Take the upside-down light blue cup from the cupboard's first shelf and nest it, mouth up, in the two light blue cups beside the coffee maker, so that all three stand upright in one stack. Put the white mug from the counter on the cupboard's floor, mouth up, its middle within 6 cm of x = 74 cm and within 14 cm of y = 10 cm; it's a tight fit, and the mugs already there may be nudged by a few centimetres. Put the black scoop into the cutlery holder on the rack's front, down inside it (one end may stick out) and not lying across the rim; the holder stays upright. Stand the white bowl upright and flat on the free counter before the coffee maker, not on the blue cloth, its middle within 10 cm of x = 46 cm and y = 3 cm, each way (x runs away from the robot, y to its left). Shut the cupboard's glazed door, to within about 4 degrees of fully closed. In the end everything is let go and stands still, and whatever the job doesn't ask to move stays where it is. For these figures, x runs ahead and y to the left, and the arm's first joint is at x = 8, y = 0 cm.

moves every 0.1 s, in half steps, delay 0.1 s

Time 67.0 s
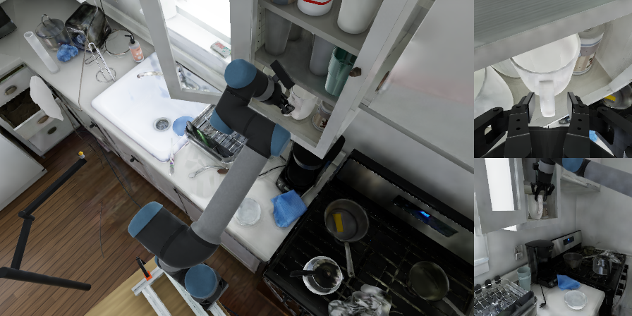C562 R547706411557578526542500409040

R500504498
R490500492
R480496488500498498500
R470492483
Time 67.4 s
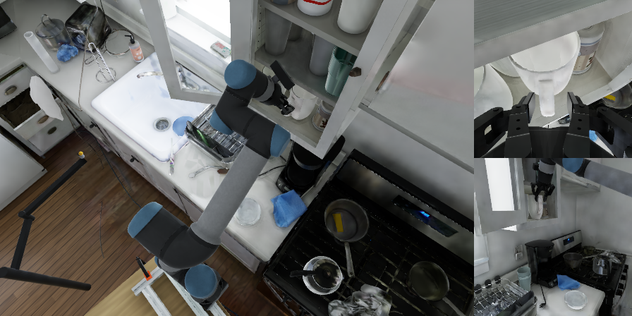C562 R547706410557578526542500409040

R464490481
R462490479502498498500
R463488475508494492460
R465486471512490484460
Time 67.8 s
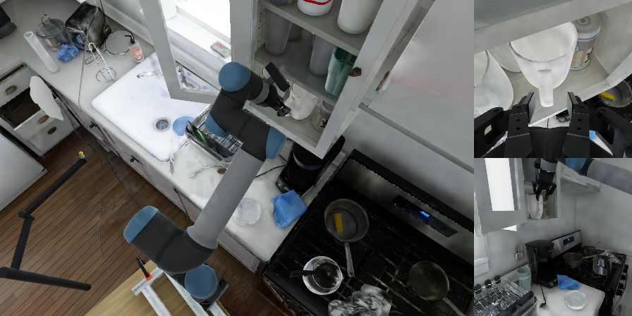C562 R543705408558577527543500410040

R473486473514490482460
R479486470517484474490
R483484468523482465471
R487482464527478459485
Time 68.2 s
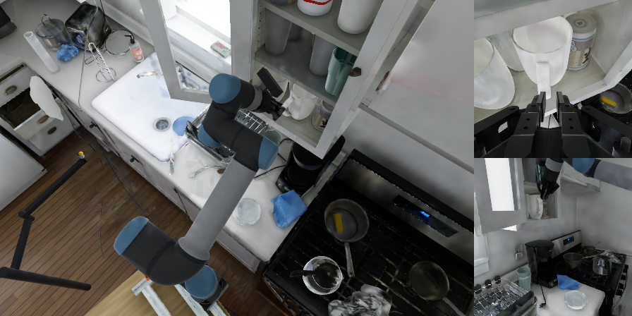C562 R540704405562571534547501412008

R489482460529474455500
R491480458531474453500
R491478458533472451500
R491476458535472451499
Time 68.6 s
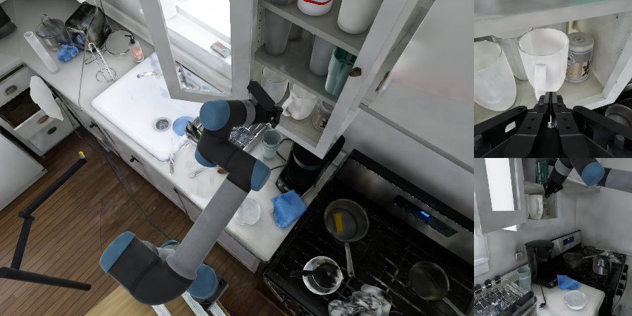C562 R539702400569555548556503417001

R491474460535472453499
R491472462537474453499
R491468462537474455499
R493464464539474455499
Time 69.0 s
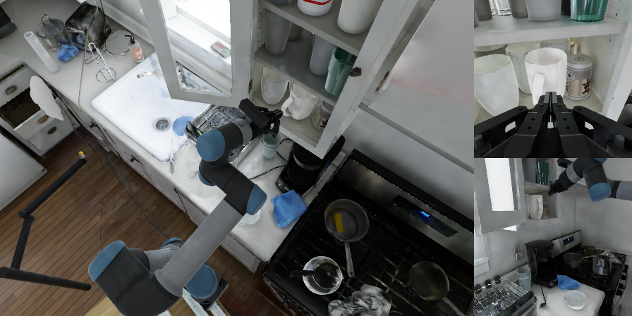C562 R538698395571532562565503424001

R493462466541474455499
R493458468541474457499
R491456470543474457499
R491458472539474461499
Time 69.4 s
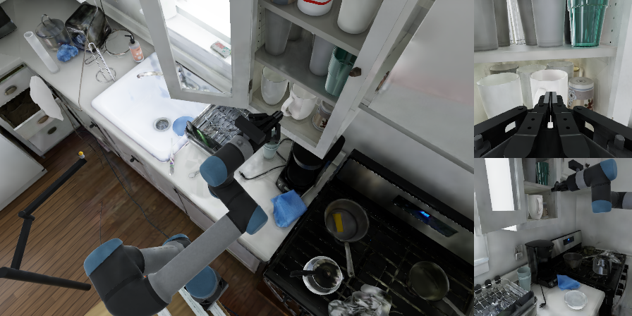C562 R537694391568508573573502432001

R491460474537476465499
R493470478529480471499
R496478484523484477499
R498486490514490486499
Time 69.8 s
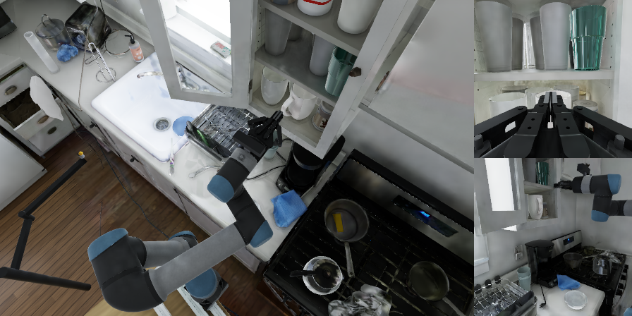C562 R536689388560486579580501440001

R502494496508494492499
R502498498504496496499
hold
R504502502
